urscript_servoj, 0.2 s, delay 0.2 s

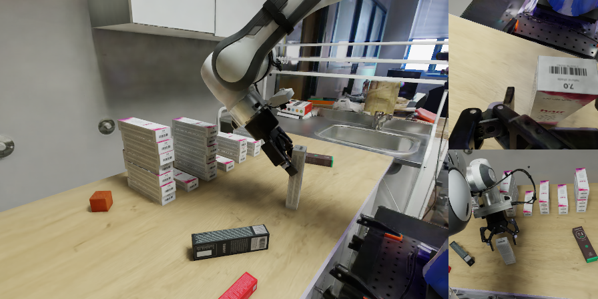R joints 17 14 -7 -121 -7 90 -9, 360 30 113, -66 -25 -71, -35 94 0, 88. Camera 135 569 365, 62 -70 -35, -75 -66 2
servoj([0.2966, 0.2386, -0.1232, -2.1191, -0.1174, 1.5794, -0.1524])
rq_move(1)

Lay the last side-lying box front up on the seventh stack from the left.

servoj([0.2894, 0.2471, -0.1319, -2.1058, -0.0941, 1.5724, -0.1337])
rq_move(0)
